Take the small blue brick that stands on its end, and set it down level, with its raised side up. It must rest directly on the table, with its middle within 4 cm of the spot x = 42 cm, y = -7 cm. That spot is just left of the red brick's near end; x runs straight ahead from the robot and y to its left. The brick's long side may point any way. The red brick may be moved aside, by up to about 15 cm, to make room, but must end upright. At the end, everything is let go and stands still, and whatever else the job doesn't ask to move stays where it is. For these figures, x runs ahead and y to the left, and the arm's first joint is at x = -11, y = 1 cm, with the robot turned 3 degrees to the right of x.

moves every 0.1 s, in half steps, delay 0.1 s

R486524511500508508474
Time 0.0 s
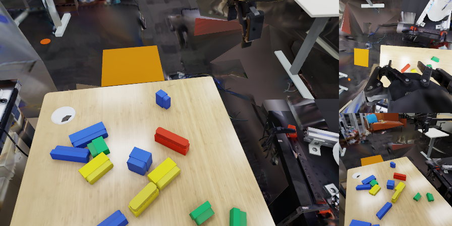C549 R543574376518595524521520404088e647490336

R474548520502516516474
R462570531501524524476
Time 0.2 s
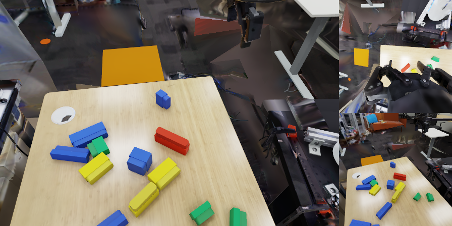C549 R541576376516596524519521404075e647490336

R457584536502526526487
R459582536501526524500
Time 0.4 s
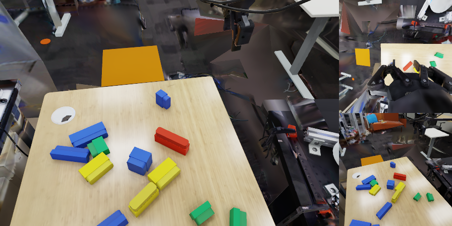C549 R538582379511596524512523403061e645490337

R458580534501526524500
R456580534502528526500
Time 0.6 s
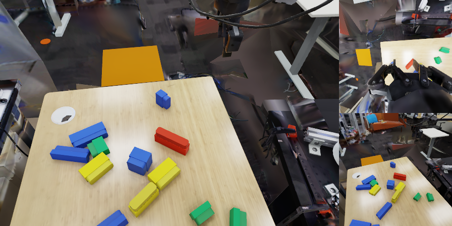C549 R535588381507597523505523403062e643490337

R458574534502526526500
R459578536502526526500
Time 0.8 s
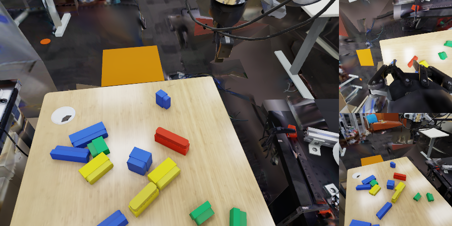C549 R532594384503597523497523403062e640490338

R459578536502526526500
R461576535503526524500
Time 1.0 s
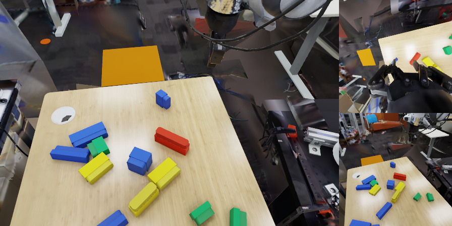C549 R529600386498597523490523403062e637491339

R459578538504526526500
R457578538504526526500
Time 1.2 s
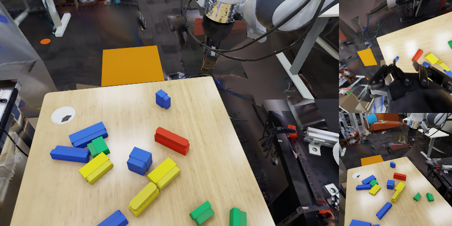C549 R526605388493597524482522404062e633491340

R459576538503524524500
R459578538503526524500
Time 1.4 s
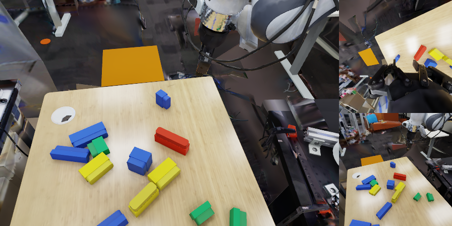C549 R523611390489596525475521406062e629492341

R457580538504526526500
R459578538504524526500
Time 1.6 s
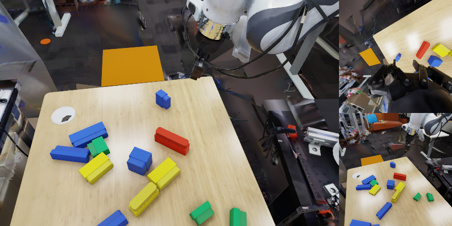C549 R520617393485595526468520407062e624493342

R459580538502524526500
R459582538502526526500
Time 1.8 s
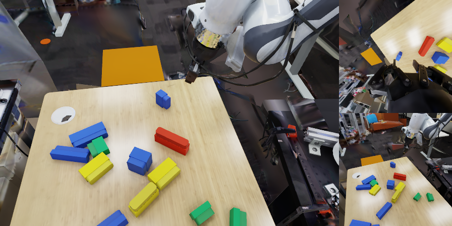C549 R518623395480594528462519410062e619495344

R461578535501524524500
R457582536501524524500
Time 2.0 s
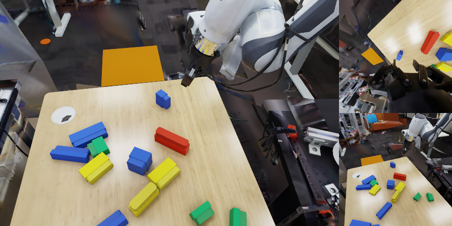C549 R516629398476593529455516412062e613497346

R451582536501524524500
R448580534503524524500
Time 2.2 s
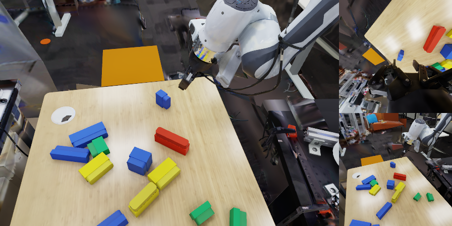C549 R514634400473591531449513415062e607501346

R448584534504524526500
R448582532505522523500
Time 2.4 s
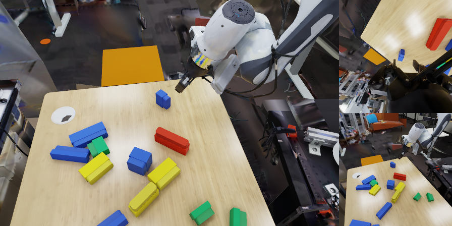C549 R512640402469589533442510419062e599505345

R451576529505520521500
R457560526506516517500
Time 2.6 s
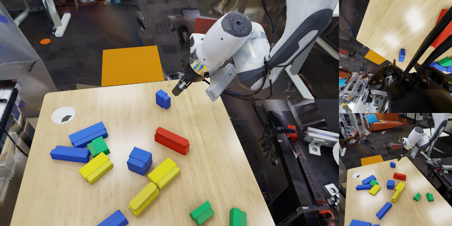C549 R510646403466588535438507422062e592511342

R461550525505514515500
R466538524505512515500
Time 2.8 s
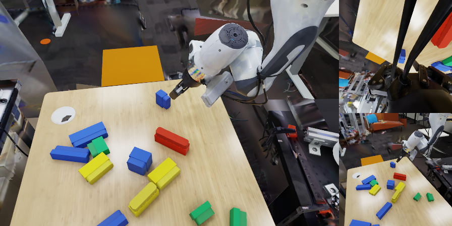C549 R508651404465586536435506424062e586516339

R470532521503510514500
R475526518503508512500
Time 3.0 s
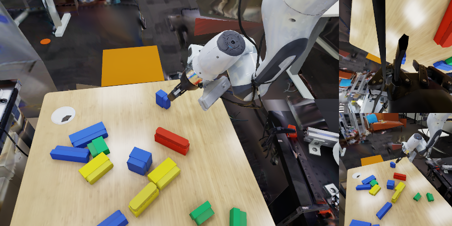C549 R507653405463585538433504426062e582520337

R479522515502508510500
R481516515502508510500
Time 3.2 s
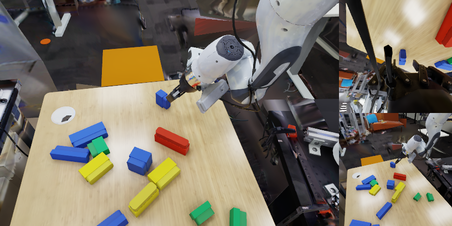C549 R506656406463584538432503427062e580523336

R480514513502508510500
R480514513502506510500
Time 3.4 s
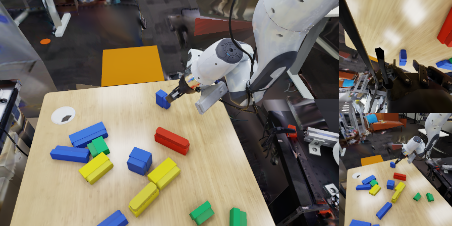C549 R505657407462584539430502428062e578525335

R482514510504506507500
R486508509503504505500
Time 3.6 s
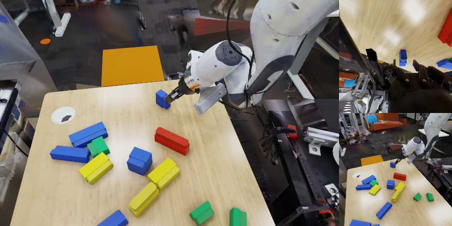C549 R505658407461583540430501429062e577526334

R487504507503504505500
R487498507
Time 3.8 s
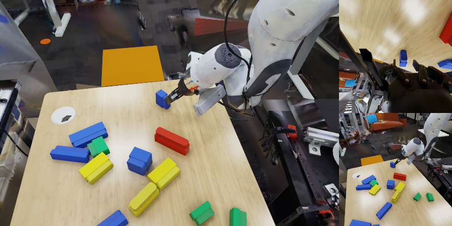C549 R505659407461583540429501429062e576528334

R489496507
R489494507
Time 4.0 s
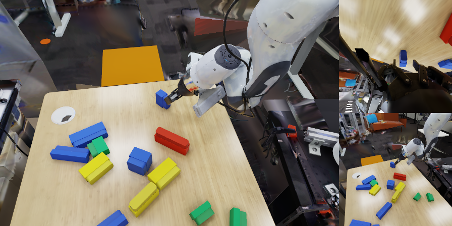C549 R504659407461583540429501430062e576528333

R489494505
R491496504
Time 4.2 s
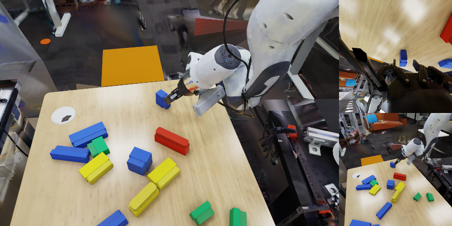C549 R504659408461582541429501430062e576528333

R494500501
hold
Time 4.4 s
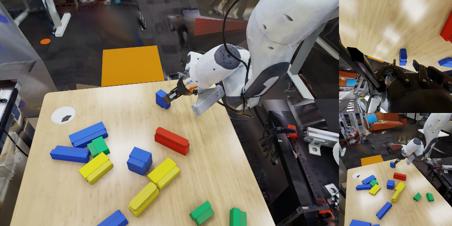C549 R503658408460582541428500430062e576529333

hold
hold
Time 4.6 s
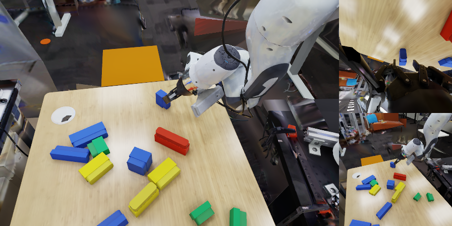C549 R503659408460582541428500430062e575529332

hold
hold
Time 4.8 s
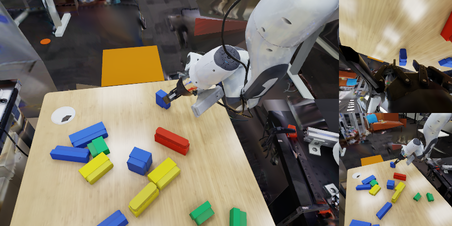C549 R503659408460582542428501430062e575530332

hold
R490518508500498500500
R480536519
R480536519
R476546522498498500500
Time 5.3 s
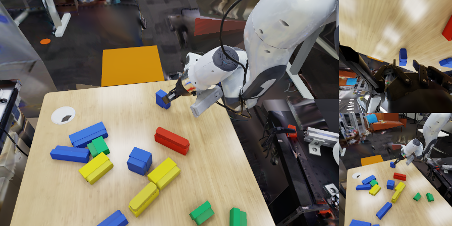C549 R502661409460582542429501430062e574532333

R474546522
R474544520496496501500
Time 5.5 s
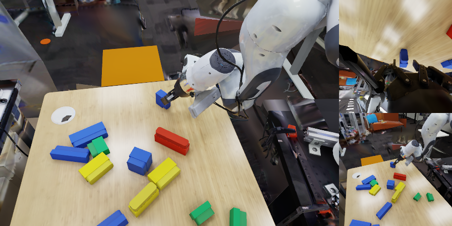C549 R501664411460582542429502430062e572534335

R475536518
R479532515
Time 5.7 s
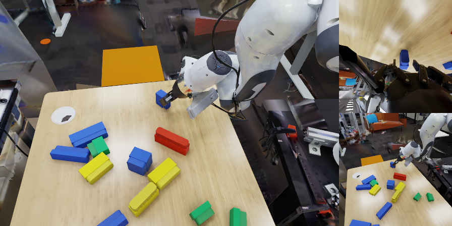C549 R499667412460582541429501430062e571537336

R482526512
R484522510
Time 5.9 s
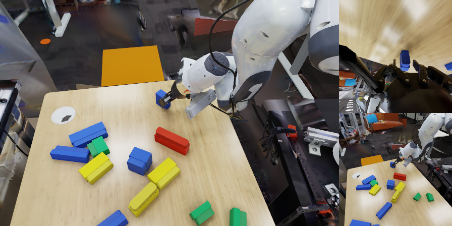C549 R498668413460582541429501429062e570539338

R485522507
R487518507
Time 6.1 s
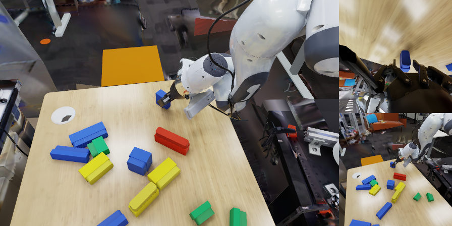C549 R497670414460582541429501429062e570540339

R489518507
R489516507
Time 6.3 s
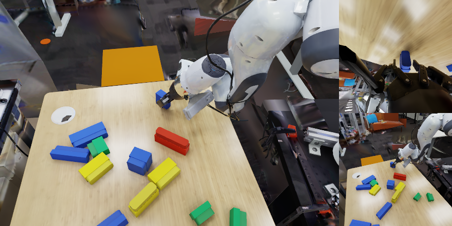C549 R497671414460582541430501429062e569541339

R491512506498498500460
R493510504498500500460
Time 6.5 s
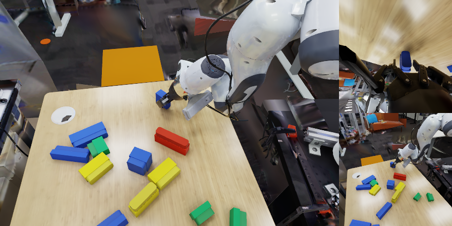C549 R496671415460582541430501429060e569542340

R495506503498500500460
R496504501498500500460
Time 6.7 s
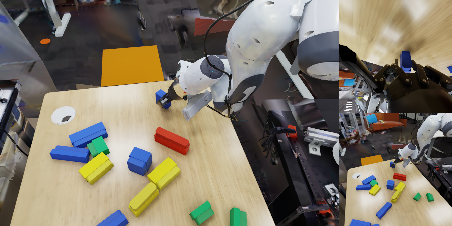C549 R496672415459582541430501429040e569542340

R496504501498500500461
R498504500498500500468
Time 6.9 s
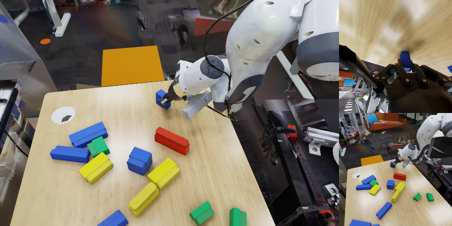C549 R496672415459582541430501429032e569542340

R498504500498500500468
R500504500498500500468
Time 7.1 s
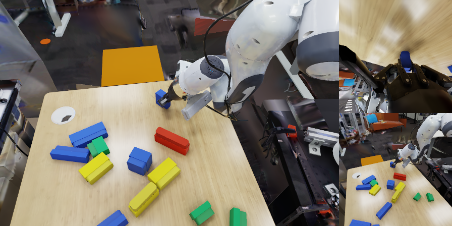C549 R495672415459582541430500429032e569543340

hold
R502504498
